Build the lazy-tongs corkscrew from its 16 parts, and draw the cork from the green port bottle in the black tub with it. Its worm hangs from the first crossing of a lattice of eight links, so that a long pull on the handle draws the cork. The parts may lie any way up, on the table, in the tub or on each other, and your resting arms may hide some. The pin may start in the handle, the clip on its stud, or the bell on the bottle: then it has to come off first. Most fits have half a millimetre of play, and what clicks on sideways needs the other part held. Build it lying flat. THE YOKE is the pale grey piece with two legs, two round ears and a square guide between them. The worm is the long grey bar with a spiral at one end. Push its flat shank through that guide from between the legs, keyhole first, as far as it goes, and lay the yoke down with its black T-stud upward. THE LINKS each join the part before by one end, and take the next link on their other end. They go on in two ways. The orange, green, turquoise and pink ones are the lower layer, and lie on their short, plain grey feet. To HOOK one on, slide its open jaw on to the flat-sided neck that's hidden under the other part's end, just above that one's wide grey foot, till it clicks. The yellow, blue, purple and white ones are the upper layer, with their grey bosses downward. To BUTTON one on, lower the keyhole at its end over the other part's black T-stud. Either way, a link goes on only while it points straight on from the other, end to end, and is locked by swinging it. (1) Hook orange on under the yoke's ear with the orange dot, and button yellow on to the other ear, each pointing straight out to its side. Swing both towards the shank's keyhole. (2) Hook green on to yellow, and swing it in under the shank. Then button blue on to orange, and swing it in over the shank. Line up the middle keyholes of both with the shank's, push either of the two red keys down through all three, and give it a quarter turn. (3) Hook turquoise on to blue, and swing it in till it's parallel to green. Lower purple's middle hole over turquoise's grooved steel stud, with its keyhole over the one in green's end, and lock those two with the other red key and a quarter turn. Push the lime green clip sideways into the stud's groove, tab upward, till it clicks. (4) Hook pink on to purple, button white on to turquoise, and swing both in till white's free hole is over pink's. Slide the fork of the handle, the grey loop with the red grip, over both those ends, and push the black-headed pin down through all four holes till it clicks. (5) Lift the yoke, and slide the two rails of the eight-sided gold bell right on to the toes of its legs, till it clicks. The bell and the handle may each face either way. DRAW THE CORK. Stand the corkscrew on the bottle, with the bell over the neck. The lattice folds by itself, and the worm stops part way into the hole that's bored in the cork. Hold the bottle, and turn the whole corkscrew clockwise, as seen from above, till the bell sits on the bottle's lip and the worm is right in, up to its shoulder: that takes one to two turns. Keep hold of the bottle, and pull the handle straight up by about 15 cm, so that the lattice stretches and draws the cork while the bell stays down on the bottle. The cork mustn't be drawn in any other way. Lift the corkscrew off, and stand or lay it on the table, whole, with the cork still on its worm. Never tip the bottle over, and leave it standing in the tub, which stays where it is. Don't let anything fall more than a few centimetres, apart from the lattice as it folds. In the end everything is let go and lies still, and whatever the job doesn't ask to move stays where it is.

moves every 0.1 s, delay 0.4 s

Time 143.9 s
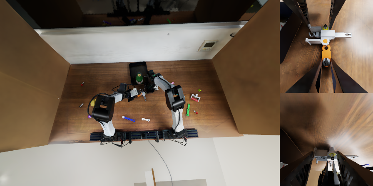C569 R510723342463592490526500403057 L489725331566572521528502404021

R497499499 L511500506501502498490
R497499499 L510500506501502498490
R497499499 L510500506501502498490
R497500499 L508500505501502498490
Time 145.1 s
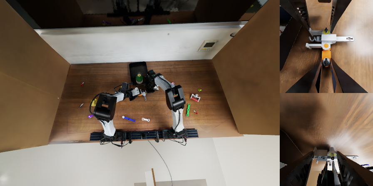C569 R511723342463592490525500403057 L493725333567571521527502404021

hold
L500500498500493500490
L502500497500486500490
L501500494498479500490
L501500492497475502490
R500500497 L502500490496474502490
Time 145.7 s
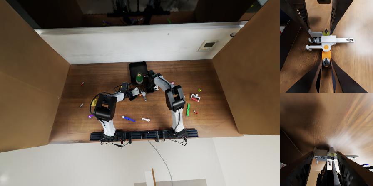C569 R510723341463592490526500403057 L493725333568571521527502404021

R499500497 L502500489496473502490
R498500497 L503500489496473501490
R498500498 L502500490496473500490
R498500498 L503500490496473499490
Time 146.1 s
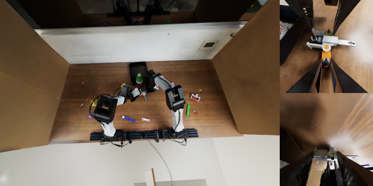C569 R510723342463592491525501403057 L494725333564569534544504410021

R498500498 L503500490497473499490
R498500498 L503500490497473499490
R498500497 L503500490497473499490
R498500497 L504500491498473499490
